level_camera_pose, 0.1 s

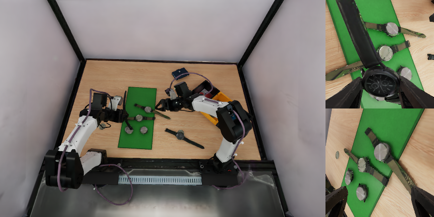R 24 880 512, -72 68 15, 68 64 36, 78. L -183 855 450, 49 77 41, 86 -35 -37, 44. Camera 972, 3 87 50, 100 -3 0
R506720378428568515568564536078 L454714362549577541586465463044

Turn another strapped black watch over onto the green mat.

R508706379408536517539588526080 L478701370578548540562453437033
